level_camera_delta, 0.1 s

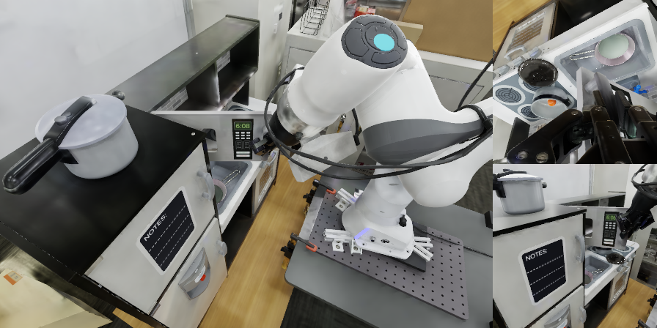R 46 409 404, -27 88 39, -84 -1 -55, 18. Camera 691, 0 75 66, 100 0 0

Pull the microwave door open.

R500497480497497496483
